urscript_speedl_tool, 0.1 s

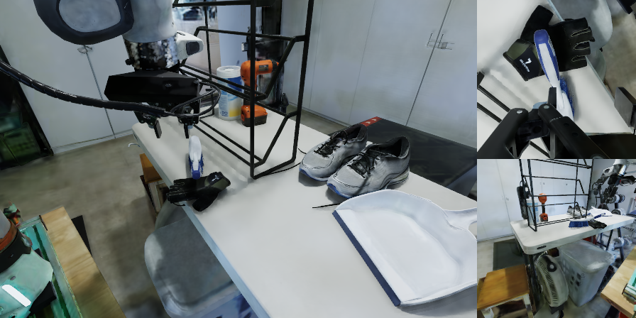R -153 245 511, -3 97 24, -100 -3 1, 62. Camera 440, -1 53 85, 100 2 0

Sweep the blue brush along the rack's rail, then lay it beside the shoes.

speedl(in_tool([0.005, -0.027, 0.007, -0.04, -0.07, -0.11]), a=5)
rq_move(76)
